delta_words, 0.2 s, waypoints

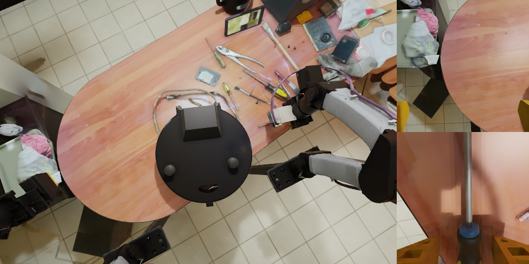R 333 756 193, 0 100 -2, -29 2 96, 41. L -367 454 -42, -24 87 43, 89 2 45, 93. Camera 775, 0 98 18, 100 0 0

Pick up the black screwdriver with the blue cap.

R down 1 away 3 tipaway 0 close 1 L right 0
